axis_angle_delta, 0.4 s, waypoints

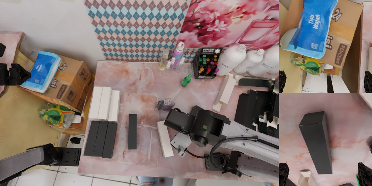R 137 -202 122, 17 -19 -97, 63 78 -4, 83. L 278 453 300, 46 1 -89, 3 -100 0, 94. Camera 59 -1 725, 36 2 -93, 3 -100 -1

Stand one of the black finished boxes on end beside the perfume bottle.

right position: 0.5 -2.5 -3.4; rotation: -0.37 -0.79 0.49 18.3; gripper: 8.3
left position: 0.0 0.0 0.0
